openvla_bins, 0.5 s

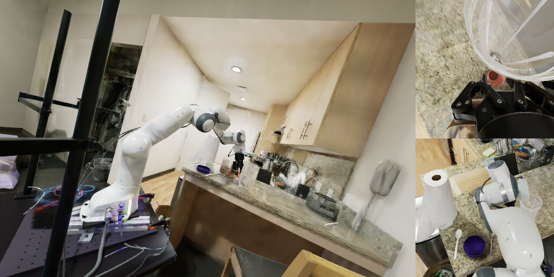R 242 277 1043, -7 98 -17, -71 -17 -68, 59. Camera 344, 30 -95 -8

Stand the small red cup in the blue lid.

128 132 127 127 128 129 44
